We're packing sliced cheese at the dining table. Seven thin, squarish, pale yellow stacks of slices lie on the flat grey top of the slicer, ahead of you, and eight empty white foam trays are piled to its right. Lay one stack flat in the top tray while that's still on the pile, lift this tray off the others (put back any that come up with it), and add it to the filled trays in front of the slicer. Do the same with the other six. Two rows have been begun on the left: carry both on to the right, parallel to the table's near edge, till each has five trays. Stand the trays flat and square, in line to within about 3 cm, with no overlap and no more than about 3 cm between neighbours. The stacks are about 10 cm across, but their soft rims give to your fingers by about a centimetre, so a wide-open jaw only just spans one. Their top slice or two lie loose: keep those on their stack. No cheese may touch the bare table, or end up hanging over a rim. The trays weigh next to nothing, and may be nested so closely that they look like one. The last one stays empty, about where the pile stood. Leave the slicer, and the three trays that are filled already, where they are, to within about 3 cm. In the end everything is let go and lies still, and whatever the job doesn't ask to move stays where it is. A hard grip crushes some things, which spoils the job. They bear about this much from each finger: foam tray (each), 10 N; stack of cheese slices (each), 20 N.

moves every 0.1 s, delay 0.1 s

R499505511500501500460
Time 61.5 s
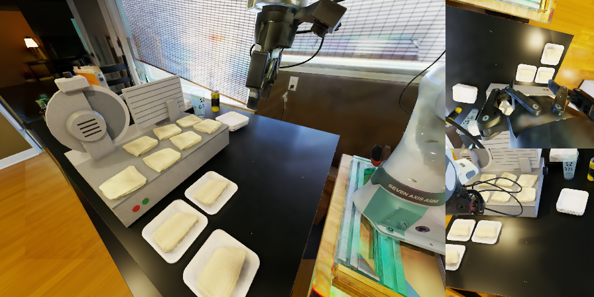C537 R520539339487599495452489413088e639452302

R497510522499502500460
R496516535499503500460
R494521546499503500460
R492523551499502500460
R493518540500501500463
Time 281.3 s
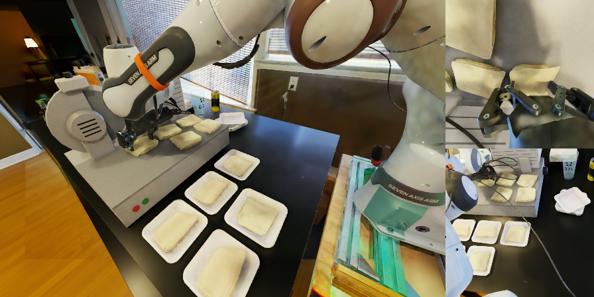C537 R419592377479597512446499416083e540496329

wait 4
R499498500
R499495500
R499485500
R499475500
R509463506
R521454513
R525460514
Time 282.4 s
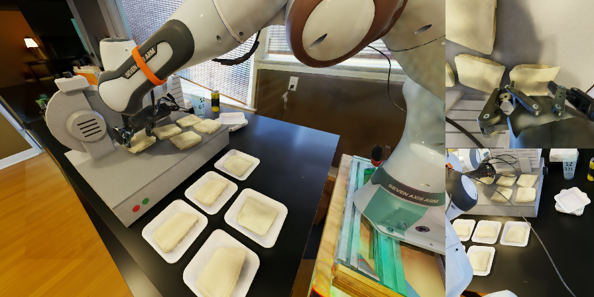C537 R418585379478597512446498416083e541494330

R527471511
R526483506
R523491503
R521494502
R520494502
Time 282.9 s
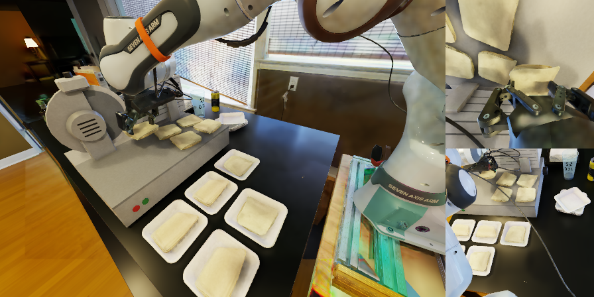C537 R422578383478597512446498416083e544488330

R518493502
R516493501
R513494500
R512495500
R510495499
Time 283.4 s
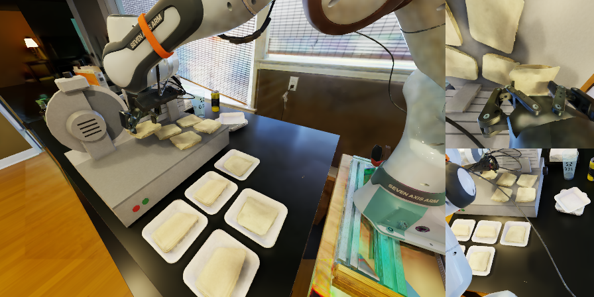C537 R424578383479597512446498416083e545486330

R510495499
R508495499
R506496499
R504498499
hold
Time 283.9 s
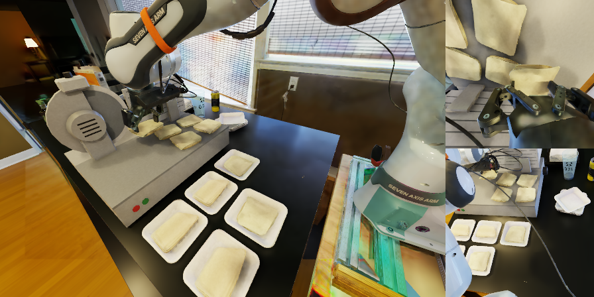C537 R427576384480597511446499416083e547484330

R499502499
R497502500
R496501501
R497501502
R497501502
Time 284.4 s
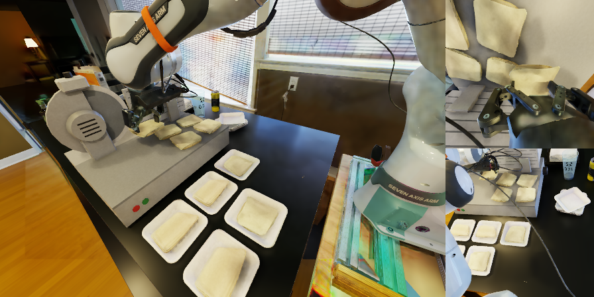C537 R427576383480597512446499416083e547483330

R497501501
R498501501
R498501501
R498501501
R498501501
R498501501
R498501501
R498501501
R498501501
R498501501
R498500501
R498499501
R498499501
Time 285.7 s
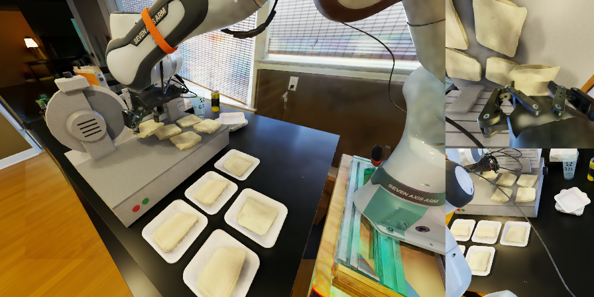C537 R427577383480597512446499416083e547483330

R512503523500506500500e501500505
R549513578499521498500e506496515
R607521648499542497500e513492529
R598519629498536498500e512491525
R572512583498524499500e511491516
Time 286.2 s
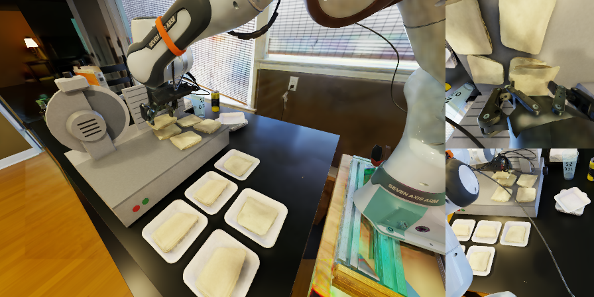C537 R446581415487597518425502434083e548483335

R603509594498534501500e515487517
R650505614499549503500e521482518
R633503596499542503500e519483515
R595501560499528503500e516485510
R597497547498529505500e517483508
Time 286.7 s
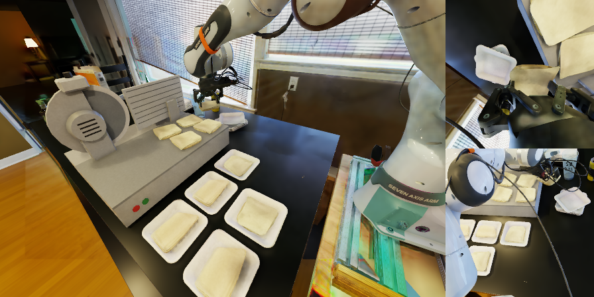C537 R485583453496597523405503470083e552482345

R584494531499528505500e515483502
R567493520499522505500e513484499
R541494506499513504500
R515495492498506504500
R502496486498503504500
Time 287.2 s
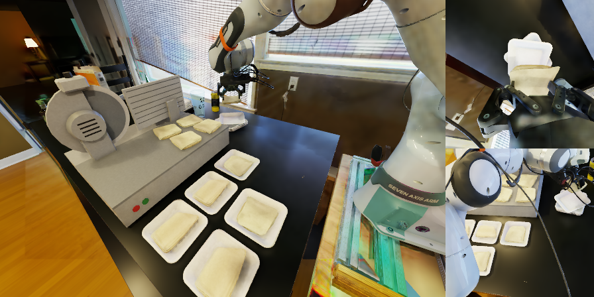C537 R511583468501597525400502496083e556480349

R500496486498502504500
R502496487498502504500
R504496489498502503500
R506496493
R505497496
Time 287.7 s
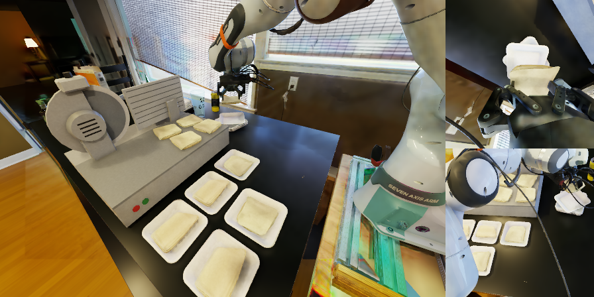C537 R510582465498597523400499498083e557478348

R503499499
hold
R499501501
R498502502
R499501502
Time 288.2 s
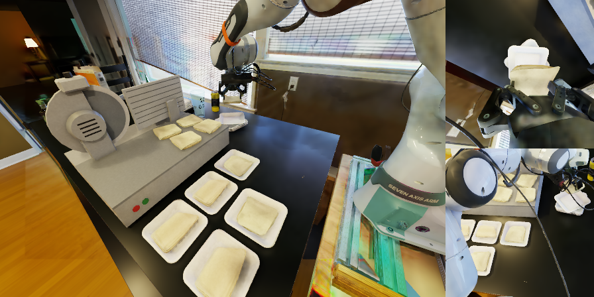C537 R511582463498597522400498498083e558477347

R499501503
R500501503
R500501503
R500501503
R500501503
R500501503
R500501503
R499501503
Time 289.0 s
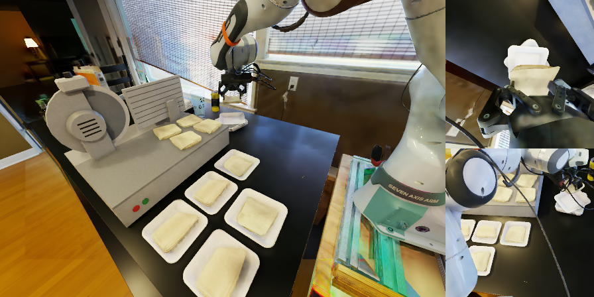C537 R511582464498597522400498498083e557477347

R499501502
R498500502
R498500502
R499499501
R499500501
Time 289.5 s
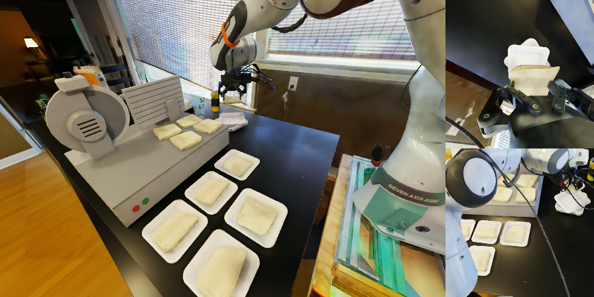C537 R511582464498597523400499497083e557477347

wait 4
R501510500
R500521501
R500535501
R499545502501499499500
R498549503
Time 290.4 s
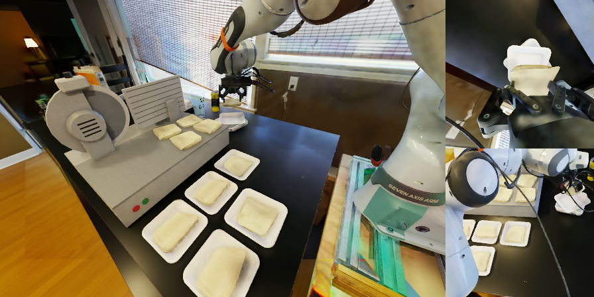C537 R511589464498597522400499498083e555481348

R497546504
R497536504
R496528504
R496521503
R495516502
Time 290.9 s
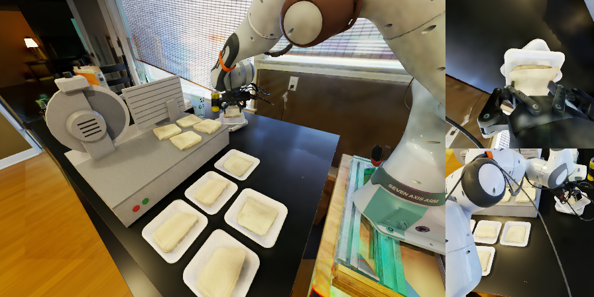C537 R512603465500597523400501498083e552488351

R495514501
R495512501
R496510501
R496510501
R496510500
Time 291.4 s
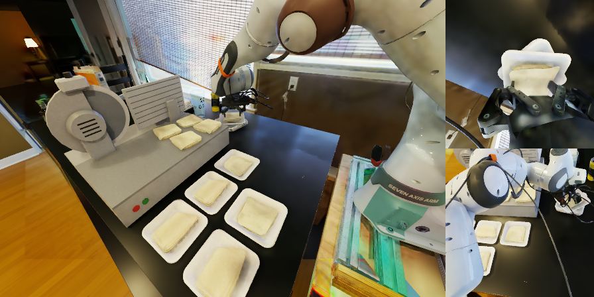C537 R512608465500597523400500498083e551491353

R496510500
R496507500
R496504500
R496502500
R496500499
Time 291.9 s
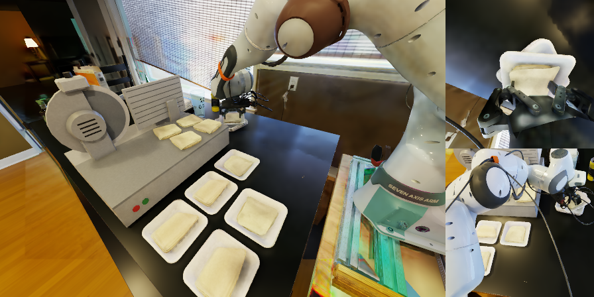C537 R511611466500597523400500498083e550493354

R497500499
hold
hold
hold
R500498499
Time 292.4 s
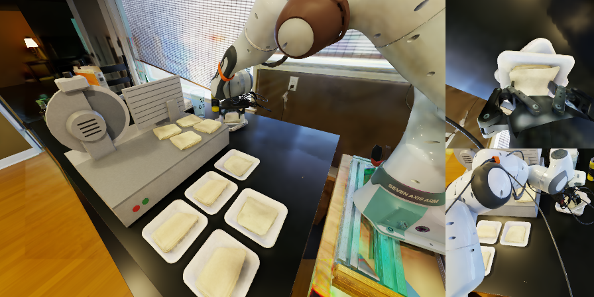C537 R510611466499597524400499497083e550493354

R500498499
R500498498
R500499498
R500499498
R500499498
R500499498
R501499499
hold
R502500499
R502500498
R501500498
R501500498
R501500498
R502500498
R501500499
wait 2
R500500499500500499505
R500500499500500499505
R500489499500500499505
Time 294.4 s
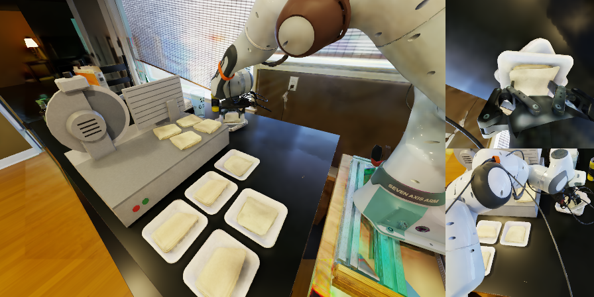C537 R511611466498597523400499497088e551492354

R501479499
R505473499499500503500
R511470497497500507500
R519478496496499513460
R524486495494499519460
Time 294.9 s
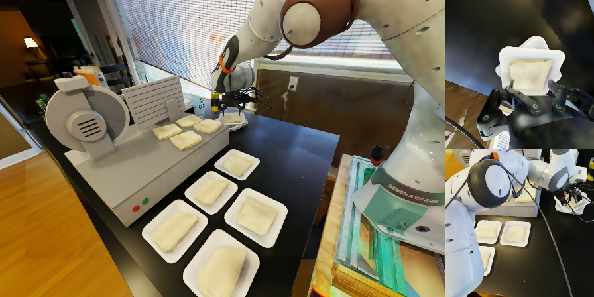C537 R511604466494597523400495497086e554487354

R526493496494499523460
R527495497495499524460
R526495498495499525460
R525495497496499525463
R524495498496499525474
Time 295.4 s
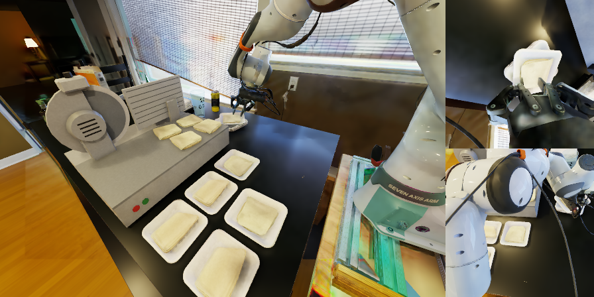C537 R520601465462591515407462497033e569477362

R524496497495499524484
R523497496494499524494
R523497497494499525500
R522499498494499525500
R520501499494499524500
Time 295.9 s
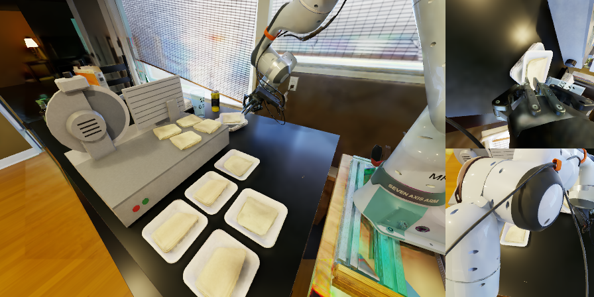C537 R528599464435576509424435498017e583473369

R515502500496500517500
R507508501496500515500
R499513501496500512500
R495518502496500512500
R497521504496501511500
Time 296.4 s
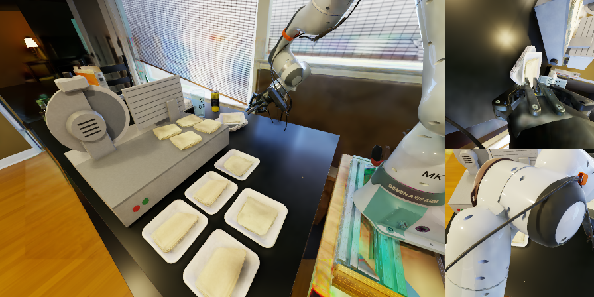C537 R531597462422562505438422499017e590474374

R498522507496501511500
R499522510496501511500
R500520512497501509500
R501518512497501506500
R501515512498501503500
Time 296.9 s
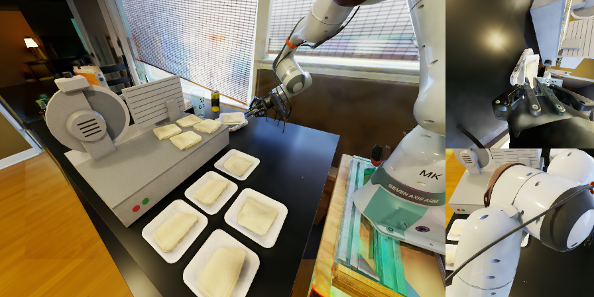C537 R530600461414552503448414502017e592478378

R500513511
R500511510
R501511510
R502511508
R502510506
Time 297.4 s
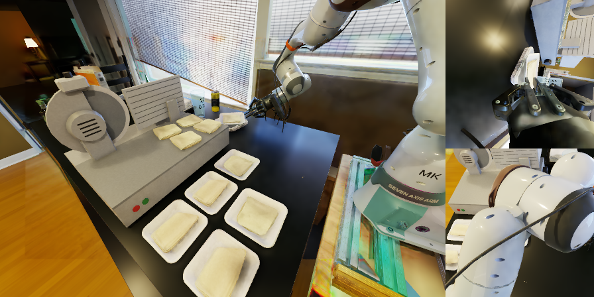C537 R530602463414551503449414502017e592480380

R502506504
R501502502
R500498501
R500496500
R500496499
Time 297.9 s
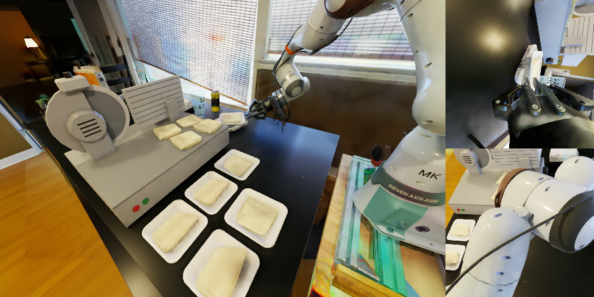C537 R530604464413550503450413503017e592483382

R501497498
R501498497
R500498497
R500498496
R500498496
R500498497
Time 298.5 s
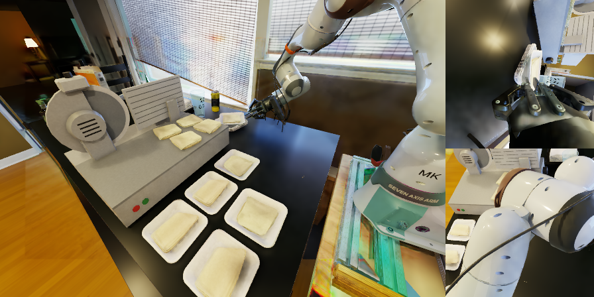C537 R530604464414550503450413503017e592483382

R501498497
R502499497
R502500497
R502500497
R501500498
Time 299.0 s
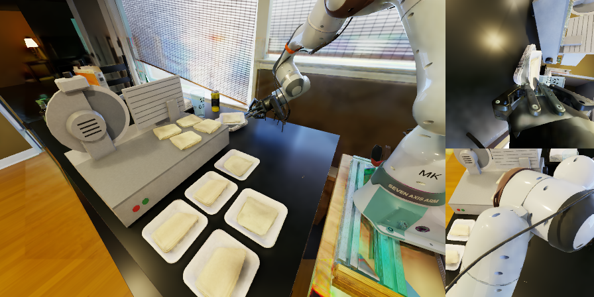C537 R530603464414550503450414504017e592482381

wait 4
R499504500
R498506500500499499500
R498506500
R498505501
R499505501
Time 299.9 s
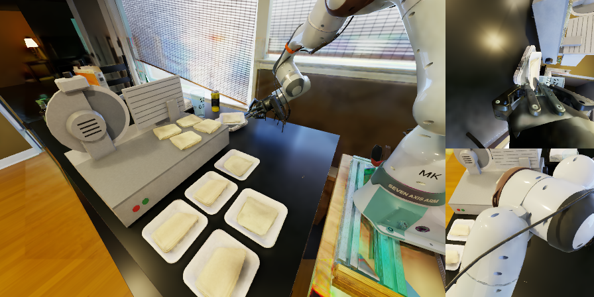C537 R530603463414550503450414504017e592482381

R500505502
R500505502
R500505502
R500505502
R500505502
R500505503
R500505503
R500504504
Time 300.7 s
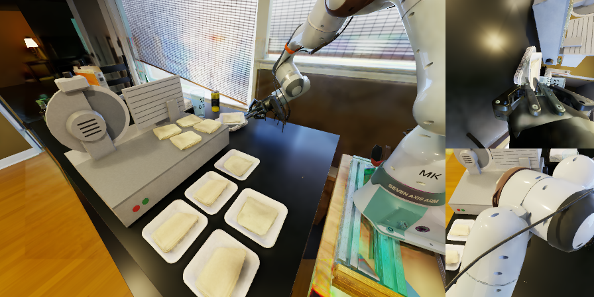C537 R530604463414551502449414503017e592482381

R499502504
R499501503
R499500502
hold
hold
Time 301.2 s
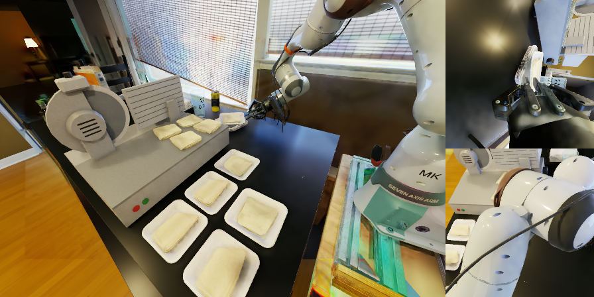C537 R530605464414551503449414503017e591483382

hold
R497501499
R494502499
R490504499
R488505500
R489504501
R490504502
R490504502
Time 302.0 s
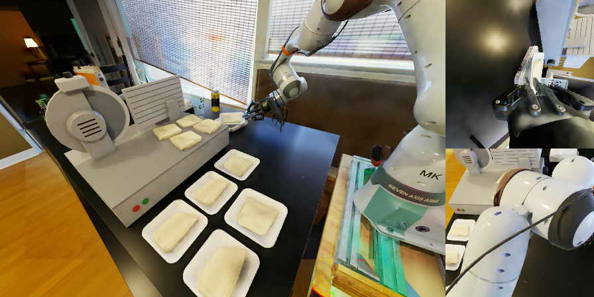C537 R527606463414552501448414502017e590484382

R490503503
R491502503
R491503503
R490503503
R492502503
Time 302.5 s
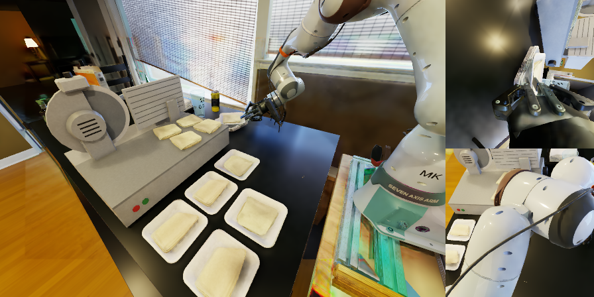C537 R524608463415552501448415502017e589486382

R493501503
R495500503
R496499503
R498499502
R499499502
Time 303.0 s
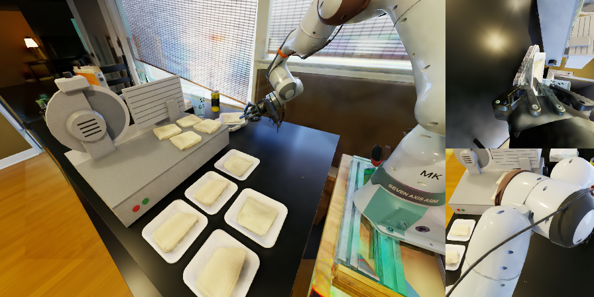C537 R523608464414552502448414503017e588486383

hold
hold
hold
hold
R500500500500499500491
R500499499500499500491
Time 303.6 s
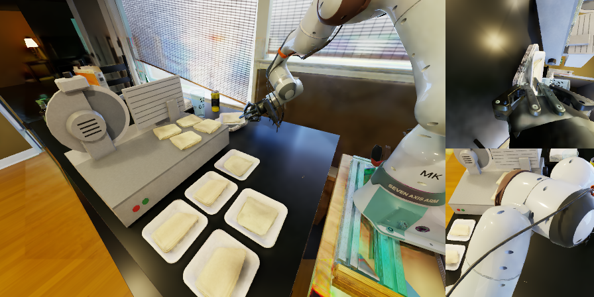C537 R523608464414551503449414504015e588486383

R500500499500499502494
R500500499500499503500
R499500499500499507500
R499498500501499510500
R499497500501499513500
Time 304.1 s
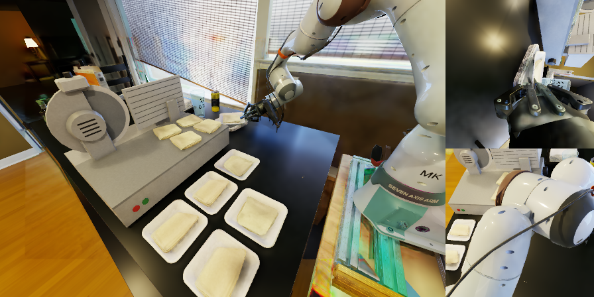C537 R522608464413549503451413504008e589487384

R500497500501499514500
R499497500501499513500
R499497500502499511500
R499488500502499509500
R499479500502499507500
